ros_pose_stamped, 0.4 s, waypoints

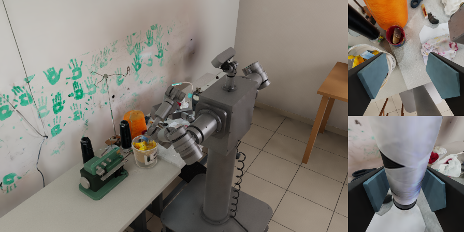R 519 -263 116, 80 -48 -37, -52 -85 -3, 43. L 424 12 234, 35 -13 -93, -33 -94 0, 56. Camera -546 1206 1314, 49 -67 -56, -81 -59 0
right_pose: {position: {x: 0.5190, y: -0.2634, z: 0.1162}, orientation: {x: 0.793, y: -0.235, z: 0.544, w: 0.139}}
right_gripper: {position: 0.0433}
left_pose: {position: {x: 0.4242, y: 0.0117, z: 0.2337}, orientation: {x: 0.968, y: -0.164, z: 0.188, w: 0.033}}
left_gripper: {position: 0.0561}

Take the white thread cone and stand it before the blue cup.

right_pose: {position: {x: 0.4764, y: -0.2395, z: 0.1573}, orientation: {x: 0.800, y: -0.169, z: 0.564, w: 0.114}}
right_gripper: {position: 0.0326}
left_pose: {position: {x: 0.4250, y: 0.0145, z: 0.2306}, orientation: {x: 0.968, y: -0.165, z: 0.184, w: 0.031}}
left_gripper: {position: 0.0547}
